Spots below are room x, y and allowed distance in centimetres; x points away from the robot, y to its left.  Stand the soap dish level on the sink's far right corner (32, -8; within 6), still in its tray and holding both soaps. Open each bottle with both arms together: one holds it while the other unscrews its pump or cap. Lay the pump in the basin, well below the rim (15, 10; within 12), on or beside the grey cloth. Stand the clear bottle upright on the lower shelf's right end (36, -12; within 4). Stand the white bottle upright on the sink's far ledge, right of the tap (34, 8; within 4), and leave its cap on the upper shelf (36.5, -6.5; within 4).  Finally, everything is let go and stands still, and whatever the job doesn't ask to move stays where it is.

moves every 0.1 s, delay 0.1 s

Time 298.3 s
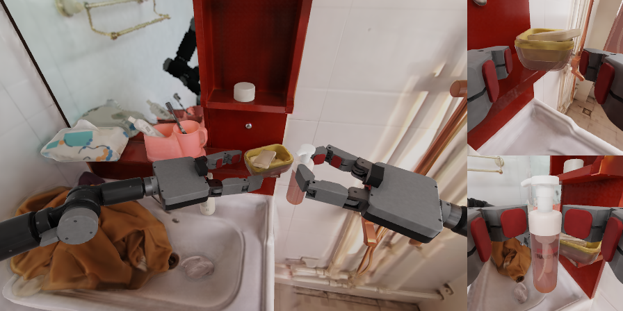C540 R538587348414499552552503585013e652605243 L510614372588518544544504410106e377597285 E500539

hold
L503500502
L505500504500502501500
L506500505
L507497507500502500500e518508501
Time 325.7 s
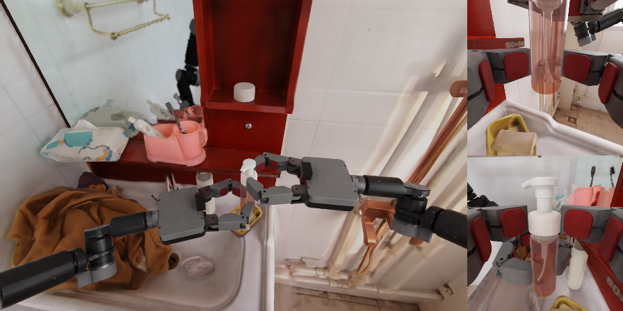C540 R508604355401500511511502599011e630594287 L514628355596500526526503404011e387611277 E500539

R500497500499498500494e491500505 L500502499
R500497500499498500494e489500505 L500501500500502500495
R500497501499498500494 L500500499
hold
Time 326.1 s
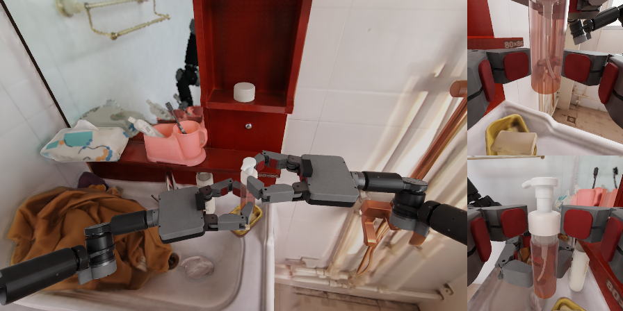C540 R508603355400500508508503600011e627593289 L514629355597500525525504403011e389610278 E500539

hold
hold
hold
hold
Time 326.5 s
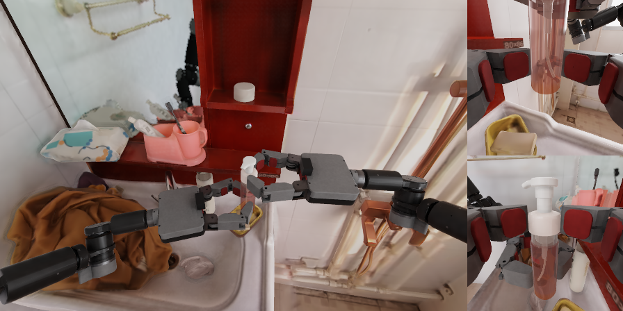C540 R507602355400500507507503600011e626593289 L514628355597500524524504403011e389610278 E500539

hold
R500494501500501500494 L500505500500498500495
R500489501500503500494 L500510501500496500495
R500486499501503500494 L500512500499494500495
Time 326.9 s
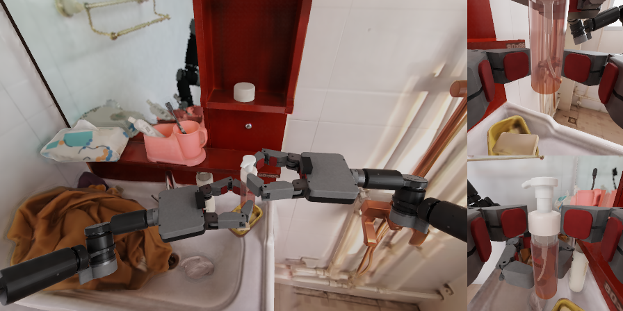C540 R507600356400500509509503600011e627593289 L514629356596499526526504404011e389611277 E500539

R501487499500503500494 L500512500499494500495
R500488500500503500494 L500511498500495499495
R500488499500503500494 L500512500500494500495
R500487500500503500494 L501511500500494500495
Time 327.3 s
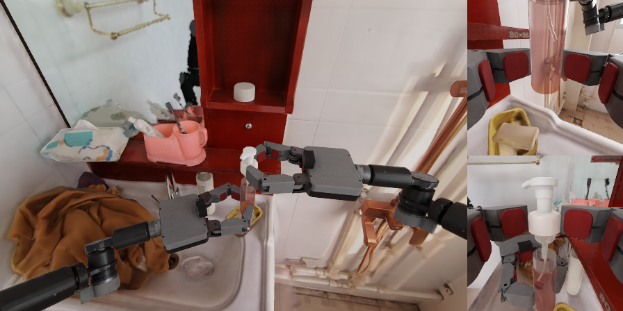C540 R507594356401500514514503599011e632593286 L514634356594500535535504406011e389618270 E500539

R501488500500503500494 L500511500500495500495
R501487499500503500494 L500511500499494499495
R501487499500503500494 L500512500499493499495
R501488499 L500511499500495500495
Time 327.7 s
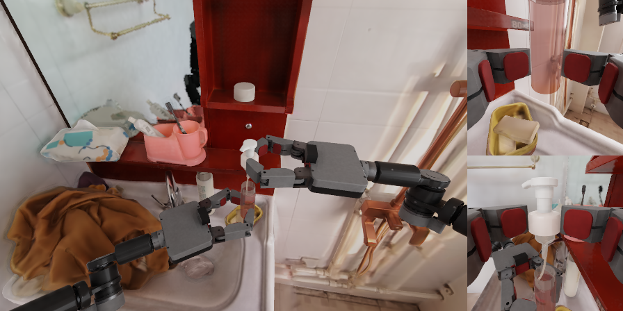C540 R507589356402500519519503598011e636593283 L514638356590499543543503410011e391623262 E500539

R505492497500502500494 L500508501500496500495
R509493495 L500507503500496500495
R508496495 L500506501
R509498496 L500503502
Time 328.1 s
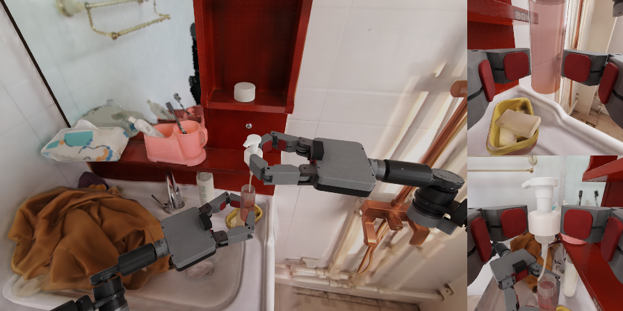C540 R510585354402500521521503598011e640592280 L514641357587499548548504413011e395626257 E500539

R511500495 L500500503
R513501494 L500500504
R510501495 L500500503
R509500495 L500500503500499500495
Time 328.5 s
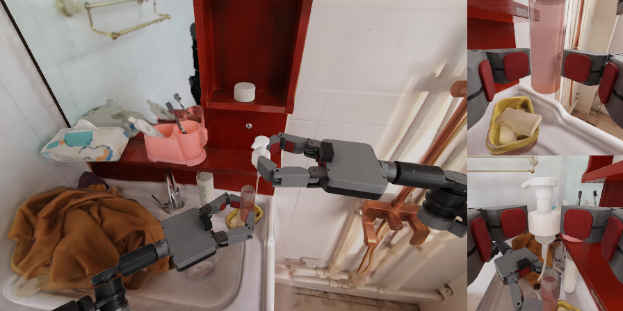C540 R514585352402501521521503598011e643592278 L514643358587500549549503413011e395626257 E500539

R511500494 L500499503
R513500494 L500498503
R509500496 L500499502
R509503495 L500495502500499500495
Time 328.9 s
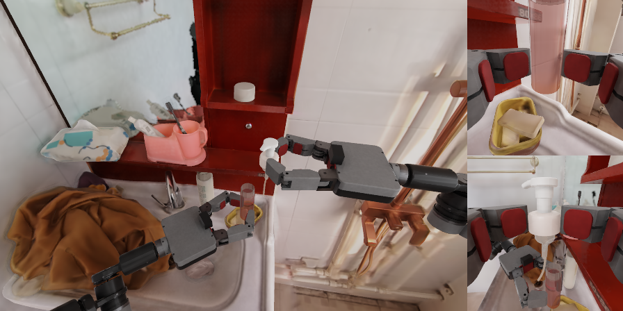C540 R519585350402501521521503598011e646591274 L513642359587500549549504413011e396626257 E500539

R510505494500501500494 L500489502500498500495
R510506495 L500488502
R508508495499502500494 L500489501500498500495
R506510496 L500488501500497500495
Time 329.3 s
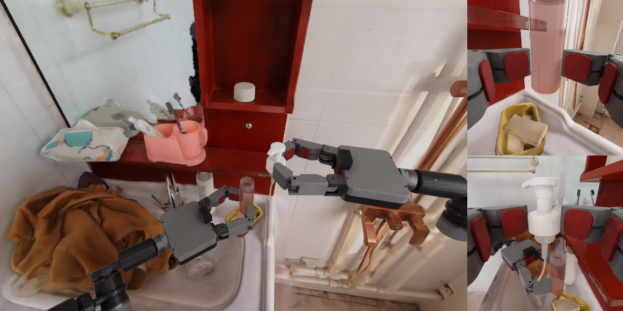C540 R523587348403501522522503597011e649592271 L513637361585499552552504415011e395626256 E500539

R505512496499502500494 L501487500
R504508498 L501490501500499500495
R504509497499501500494 L500490501500498501495
R505510497499502500494 L500487501500497500495
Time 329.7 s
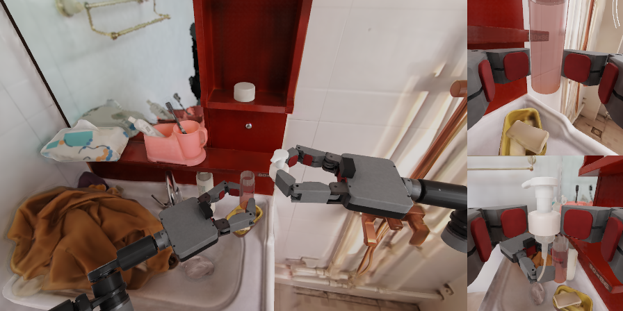C540 R525591347403501525525504597011e651594267 L513632362584499555555504416011e395627255 E500539

R505511496 L500486500
R503509497499501500494 L500491500500499500495
R504509497498502500494 L501490501500498501495
R505510496 L501488501500498500495
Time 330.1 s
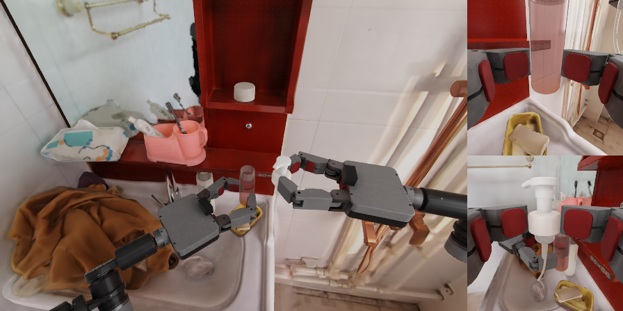C540 R526594345404501527527506596011e652596263 L513627362582500557557504418011e394627253 E500539

R505512496499502500494 L501486500500498500495
R503509498 L500490501
R503509497499501500494 L501489500500498500495
R505510497499501499494 L500488501
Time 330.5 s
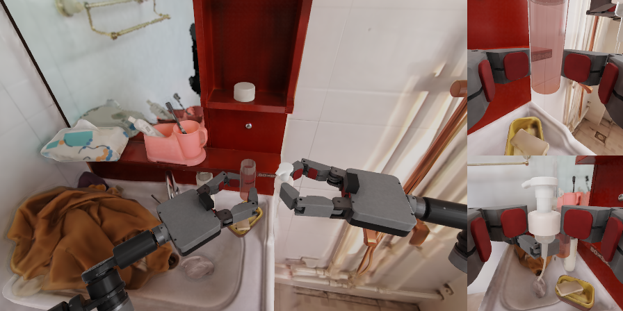C540 R528598344404502529529507595011e653597259 L513622363580500560560504420011e394627253 E500539

R505511496499502499494 L501485501501498500495
R503508497e499508490 L500490501
R503509497499501500494e498508491 L501490501500498500495
R504510497498502501494 L501488503500497500495
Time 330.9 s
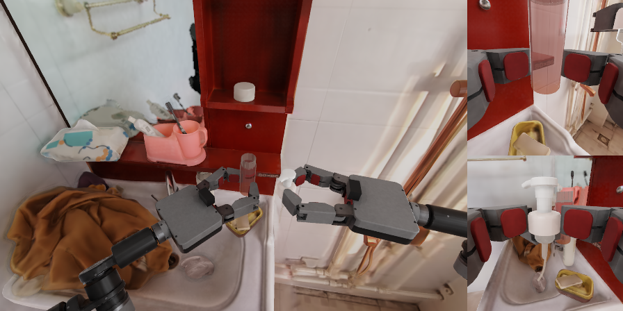C540 R530602343405503531531508595011e653599255 L512617364578500563562504422011e394627253 E500539

R504512497 L502486503500497500495
R502507498499501500494 L502491502
R499506498499502500494 L503492504500499500495
R498508498498502500494 L503491507500497500495
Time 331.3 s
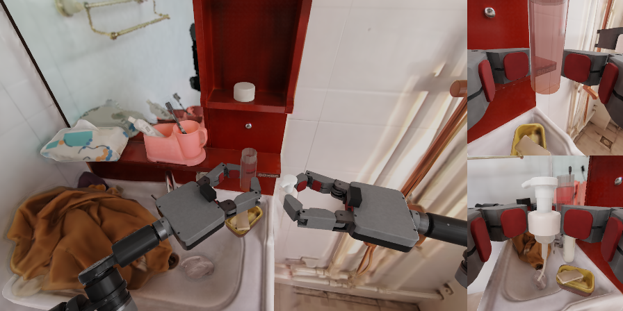C540 R531606342406503534534510594011e653601252 L513614365576501565565504424011e396628253 E500539

R498510498498502501494 L504488508500497499495
R499506499 L503493505
R498506499499502500494 L503496507500498500495
R496508499498503500494 L505496511500497501495
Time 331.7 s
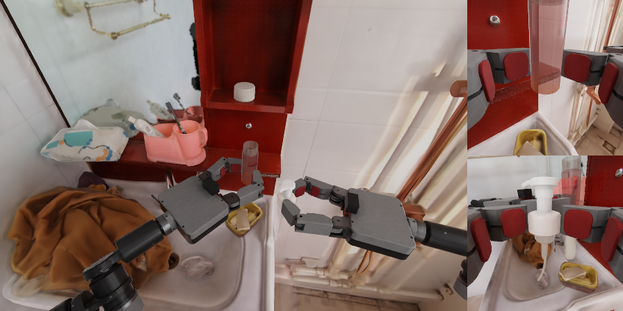C540 R531609342407504536536512592011e652603249 L514610368573500568568503427011e400627255 E500539

R496508498498502501494 L506495511
R496508498498502501494 L506497511501498500495
R496509498498503501494 L505499512e516499501
R496508498498502501494 L505500512500499499495
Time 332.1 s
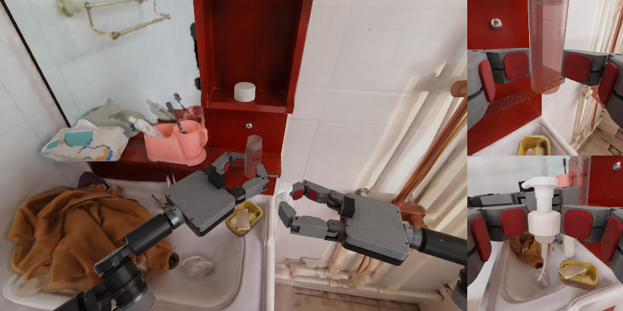C540 R529613341408504540540515590011e651606246 L516609372571500570570504429011e405626257 E500539

R496508498498502501494 L506501512499499499495
R496509499498503501494 L506500513500498500495
R496509498498503501494 L506499512
R496508498497502501494 L506500512500499500495
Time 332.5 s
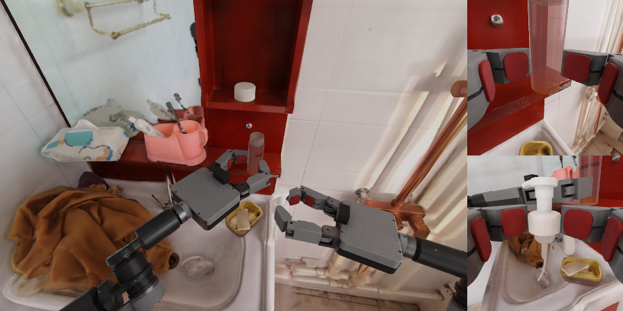C540 R528616341410504543543518588011e649609243 L519609378570501572572503430011e411625257 E500539

R496508498497502501494 L505500513500498500495
R496508499498502500494 L505500513
R495510498498503501494 L506500512
R494512498497504501494 L506500512500498500495
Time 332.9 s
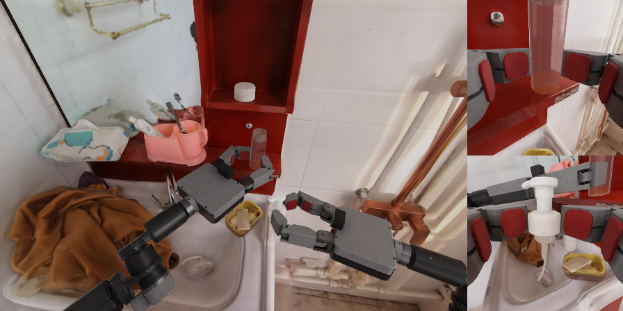C540 R526620340411505546546521586011e647611240 L521610383568501573573503432011e417623259 E500539

R494513498497504501494 L505503509
R493512497497503501494 L504506505
R496507498 L502505502
R496507498498502501494 L501504500
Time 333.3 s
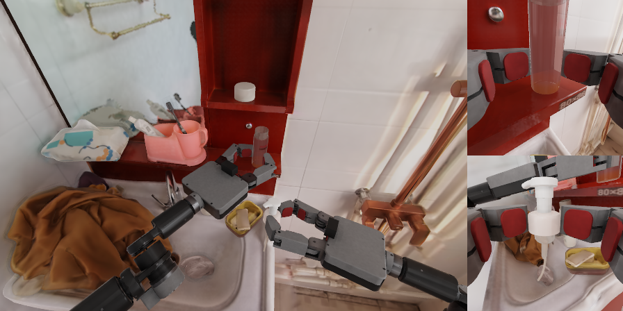C540 R523625339414506550550525583011e643615236 L522611387567500574574504433011e422621259 E500539

R495511499497503501494 L500506500
R494513498497504501494 L500507500
R494513498497504501494 L500506500
R494512498497504502494 L501505500
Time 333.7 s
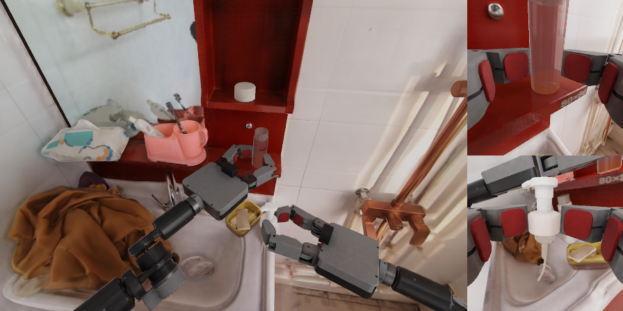C540 R522630339416507554554529579011e640618232 L522612387567500574574504433011e424621258 E500539

R494512498497503502494 L501505500
R494513498497503501494 L500504500
R494513498497504501494 L500503500
R494512498497504501494 L502502501500500500540
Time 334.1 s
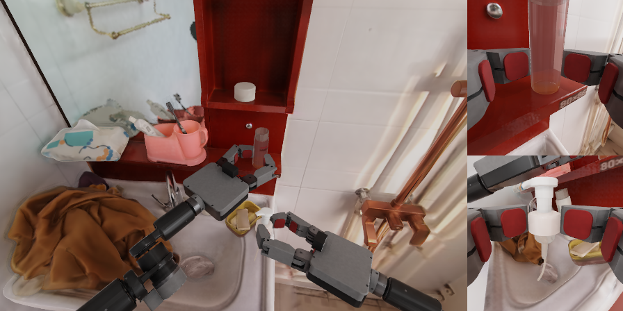C540 R519634338419507558557533575011e634622227 L523612387567499574574504433011e425621258 E500539

R494512498497504501494 L504502503500500500540
R493513498497504501494 L504503504499500500540
R493513498496504502494 L505500504500501500518
R494512498496503502494 L503500503500501500510
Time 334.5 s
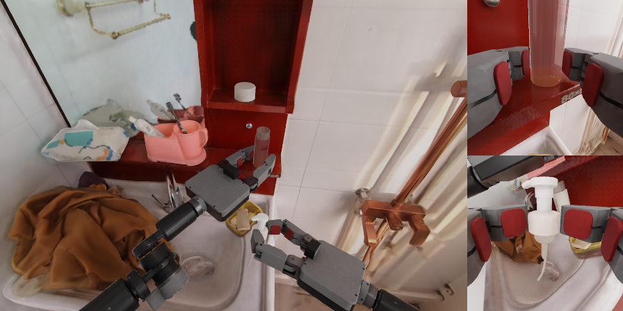C540 R516640337423509563561537570011e627625221 L524615388567500574574503433060e426620258 E500539

R494513498497503501494 L501500501
R494513498497504501494 L501499500
R494513498497504501495 L500499499
R494511498497504501495 L496500495
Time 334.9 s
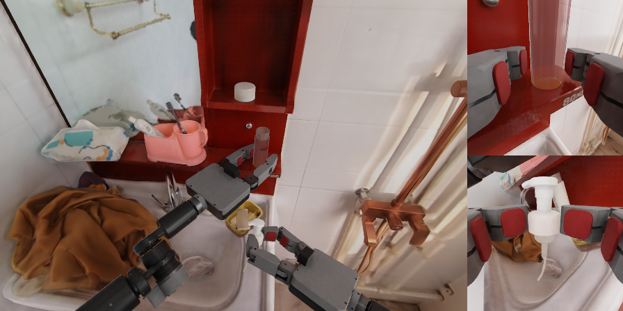C540 R514645337426511566564542565011e620627216 L524614389567500574574503433063e426620259 E500539

R495511498497504501495 L493500491500500500505
R496508499498502501495 L494501492
R497506500499501501495 L494501492
R497505500499502500495 L492501490
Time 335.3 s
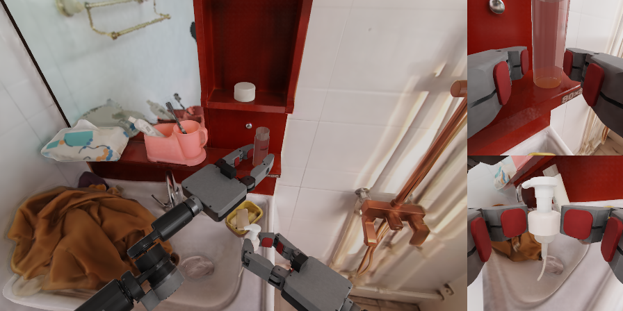C540 R512649336428513568566545561011e614627212 L521613386567500574574504433063e422622258 E500539

R497505499498502500495 L491501489
R498503499 L491501489
L491501489
L491502489
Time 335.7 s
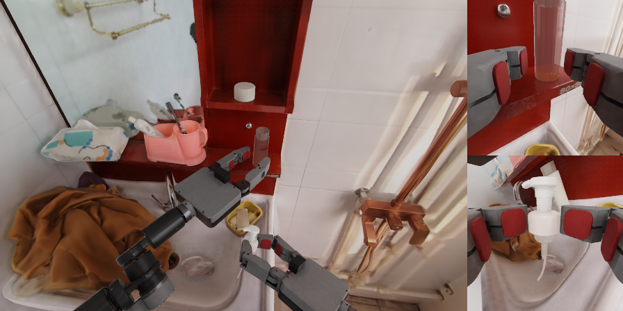C540 R511651336430514570567546559011e611627211 L517613382567500574574504433065e417625255 E500539

L494502492
L494500492
L492497490500500500505
L491497489
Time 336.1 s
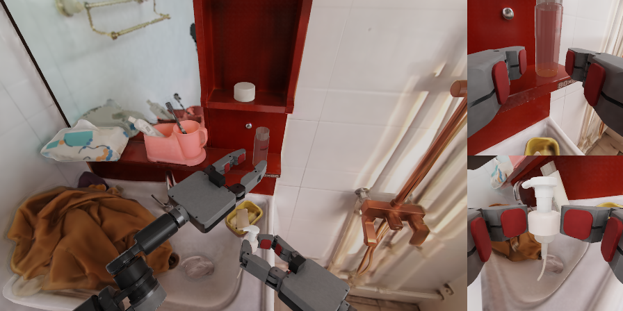C540 R511651336430514570567546559011e611627211 L514612378567500574574504433065e412627253 E500539

L492497490
L492497490500500501506
L492497490
L492496489
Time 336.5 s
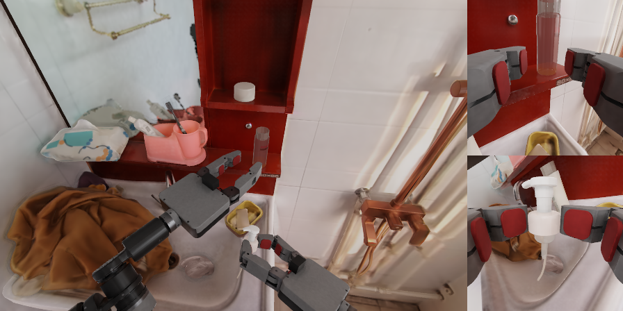C540 R511651336430514570567546559011e611627211 L510611374567500574574504433062e407628251 E500539

L492497490500500500506
L496499494
L496500495
L495498494
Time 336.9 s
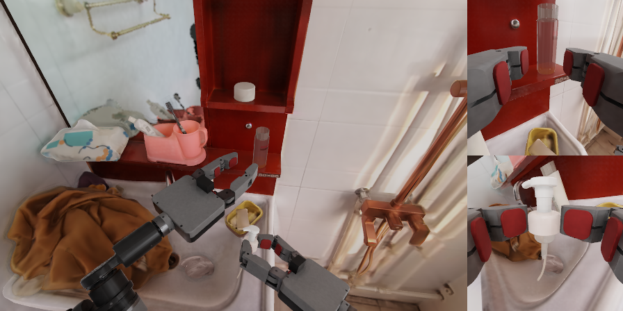C540 R511651336430514570567546559011e611627211 L507609371567500575574504433063e403629249 E500539

L494498493
L495498493
L496499494
L496499495
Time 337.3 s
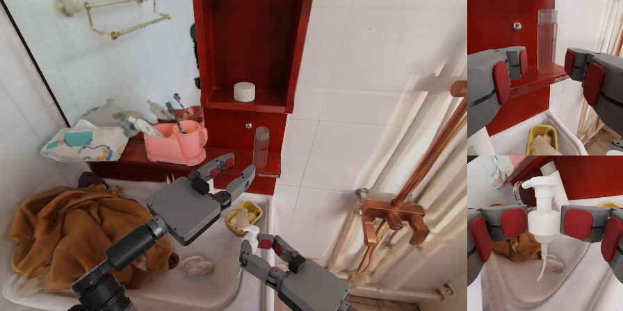C540 R511651336430514570567546559011e611627211 L505608368567500575574504433066e400630248 E500539

L497499496
L498499496
L497499496500501500505
L497499496
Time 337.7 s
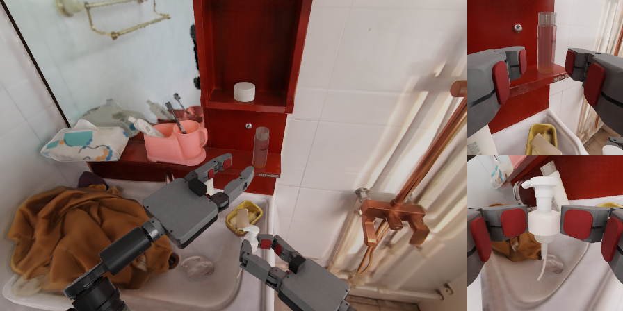C540 R511651336430514570567546559011e611627211 L503608367567500574574504433065e398630247 E500539

L498499497
L498499497500500500506
L498500497
L498500497
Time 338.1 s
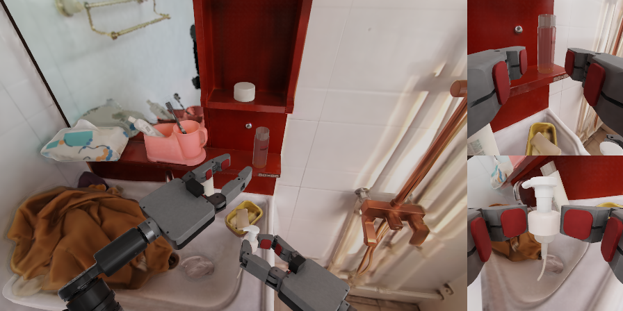C540 R511651336430514570567546559011e611627211 L502607365567500574574504433063e396630247 E500539

L499500498500500500505
L499500498
L499500498
L499500498
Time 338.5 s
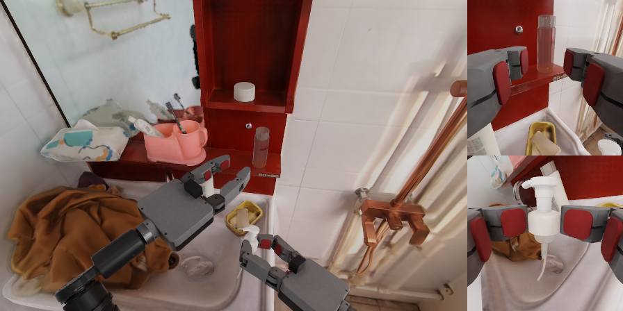C540 R511651336430514570567546559011e611627211 L502607365567500574574504433063e396630246 E500539

L499500498
L499500498
L498500498
L499500498500500500505
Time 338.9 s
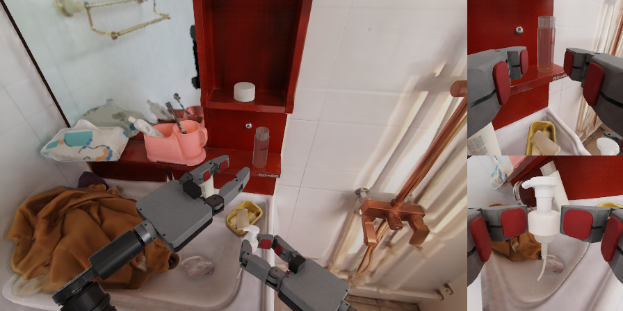C540 R511651336430514570567546559011e611627211 L501607364567500574574504433064e395630246 E500539

L499500498
L499499498
L499500498500500500505
hold
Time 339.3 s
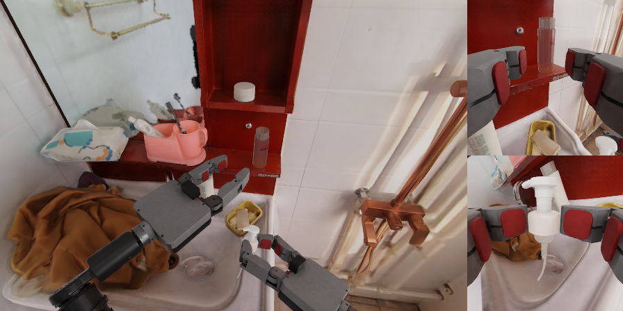C540 R511651336430514570567546559011e611627211 L500606363567500574574504433066e394630245 E500539

hold
hold
hold
hold
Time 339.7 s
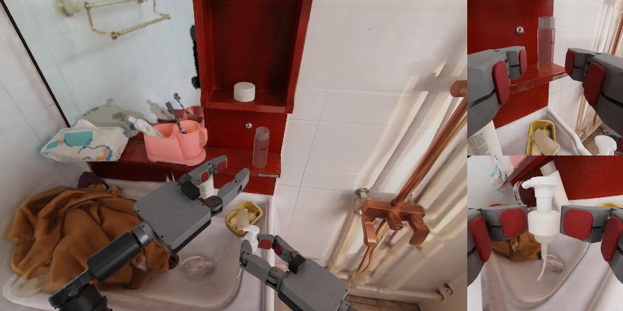C540 R511651336430514570567546559011e611627211 L500606363567500574574504433064e394630245 E500539

hold
L500500500500500500506
hold
hold
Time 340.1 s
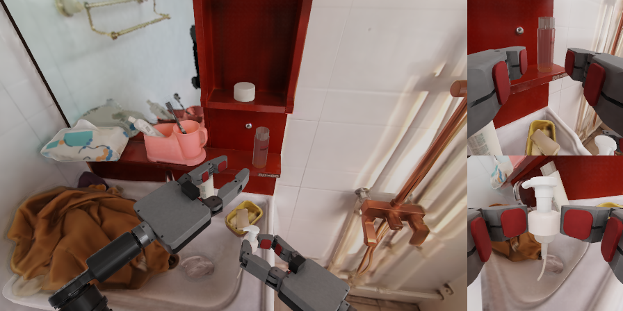C540 R511651336430514570567546559011e611627211 L500606363567500574574504433063e394630245 E500539

L500500500500500500505
hold
hold
hold
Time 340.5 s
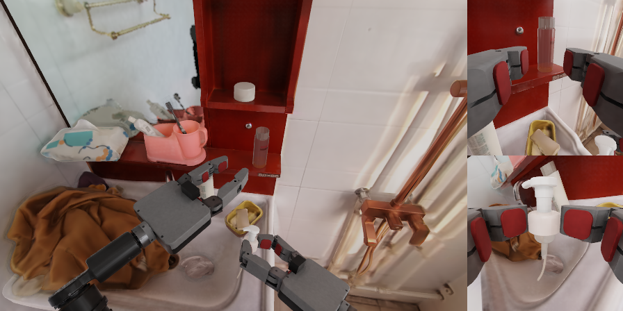C540 R511651336430514570567546559011e611627211 L500606363567500574574504433062e394630245 E500539

hold
hold
hold
L500500500500500500505
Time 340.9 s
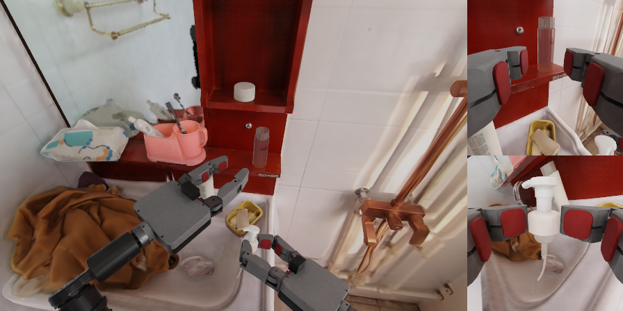C540 R511651336430514570567546559011e611627211 L500607363567500574574504433064e394630245 E500539

hold
hold
L500500500500500500505
hold
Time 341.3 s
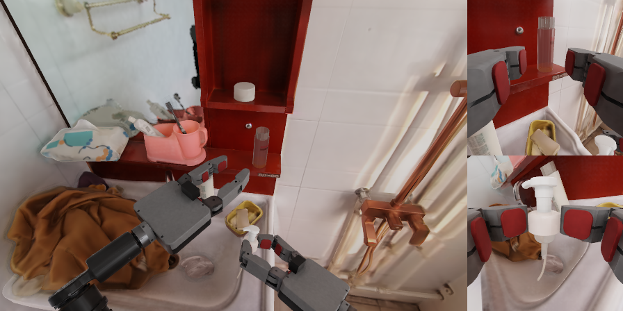C540 R511651336430514570567546559011e611627211 L500607363567500574574504433066e394630245 E500539

hold
hold
hold
hold
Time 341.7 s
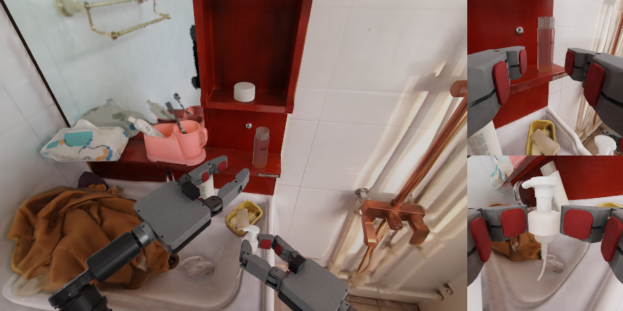C540 R511651336430514570567546559011e611627211 L500607363567500574574504433063e394630245 E500539

hold
hold
hold
hold
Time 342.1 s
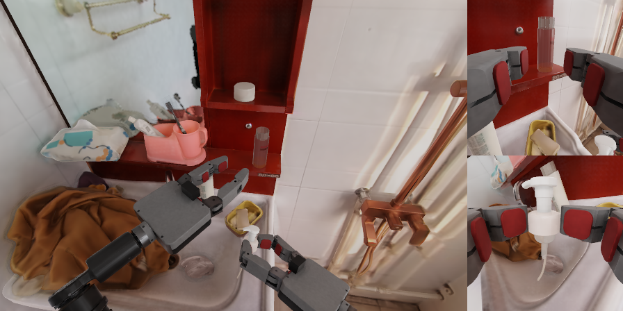C540 R511651336430514570567546559011e611627211 L500607363567500574574504433061e394630245 E500539

L499500500500500500506
hold
hold
L500500500500500500505
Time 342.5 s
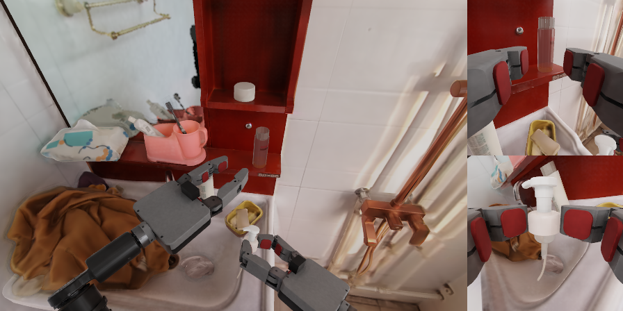C540 R511651336430514570567546559011e611627211 L500606363567500574574504433064e394630245 E500539

hold
hold
L500500500500500500505
hold
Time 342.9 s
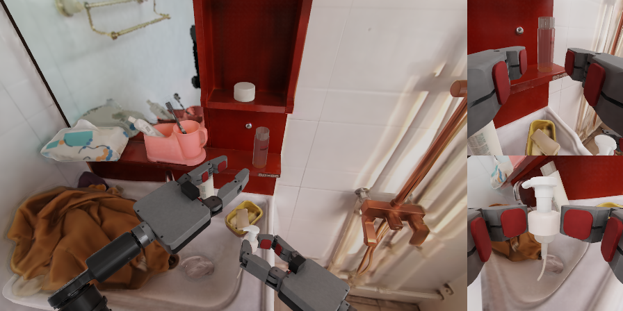C540 R511651336430514570567546559011e611627211 L500607363567500574574504433066e394630245 E500539

hold
hold
hold
hold
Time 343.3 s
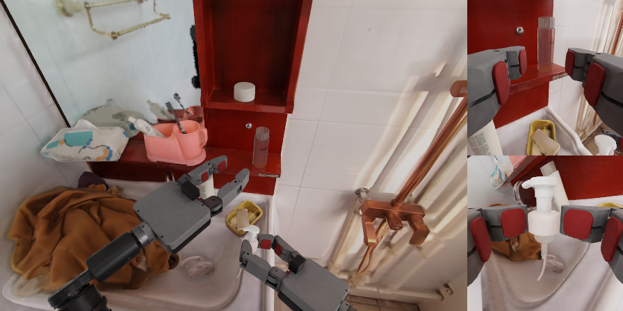C540 R511651336430514570567546559011e611627211 L500607363567500574574504433064e394630245 E500539

hold
L500501500500500500505
hold
hold
